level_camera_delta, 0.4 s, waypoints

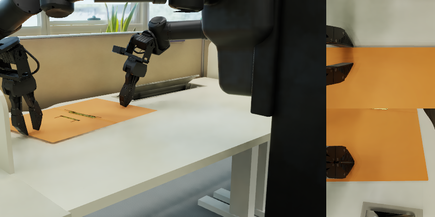R -154 371 1538, -31 94 -12, 58 28 77, 0. L -413 369 1182, 10 99 14, 59 -17 79, 36. Camera 389, 0 25 97, 100 0 0

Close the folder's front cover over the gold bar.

R503503500500500499500 L500453504522500483499
